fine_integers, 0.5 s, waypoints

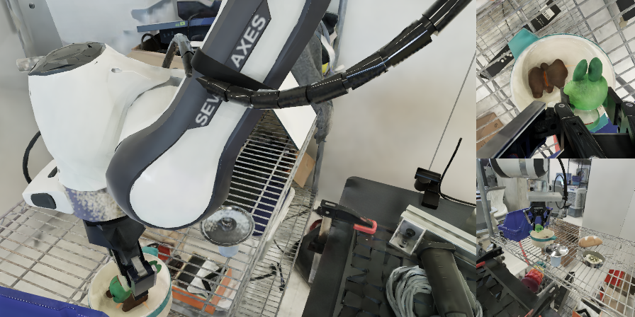R 567 182 93, 0 0 -100, -89 45 0, 40. Camera 286 401 564, 36 -71 -61, -89 -45 0
56696,18162,9257,16508,-26704,-48,3972

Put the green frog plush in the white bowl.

57315,18200,9108,16629,-26612,-89,15
